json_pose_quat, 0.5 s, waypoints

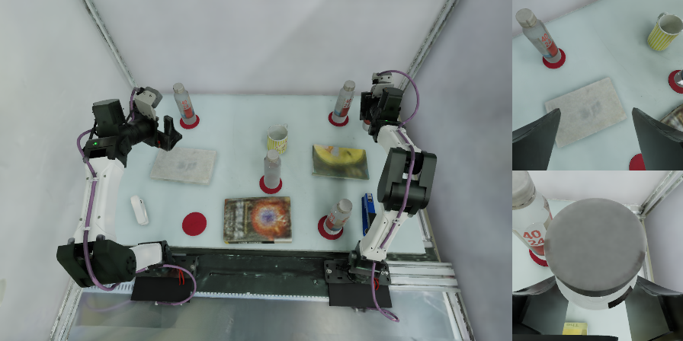R 555 -402 164, 91 -12 -39, -6 -98 17, 58. L 345 286 290, 78 -41 -47, -46 -89 0, 87. Camera -175 -24 950, 50 5 -86, 4 -100 -3
{"right": {"position": [0.555, -0.402, 0.164], "rotation": [0.088, 0.834, 0.024, 0.544], "gripper": 0.058}, "left": {"position": [0.345, 0.286, 0.290], "rotation": [0.122, 0.831, -0.206, 0.503], "gripper": 0.087}}

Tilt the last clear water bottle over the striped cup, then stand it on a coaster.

{"right": {"position": [0.528, -0.320, 0.192], "rotation": [0.124, 0.788, 0.180, 0.576], "gripper": 0.030}, "left": {"rotation": [0.123, 0.831, -0.206, 0.503]}}
